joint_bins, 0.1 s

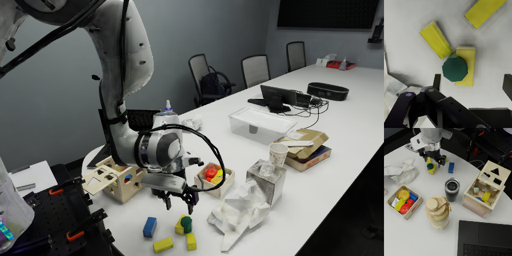R joints -23 39 -2 -131 -56 169 3, 440 -168 77, -2 -16 -99, -45 88 -13, 80. Camera 116 -632 675, 57 69 -45, 76 -65 -2

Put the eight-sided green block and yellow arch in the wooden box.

125 129 131 130 130 126 124 230
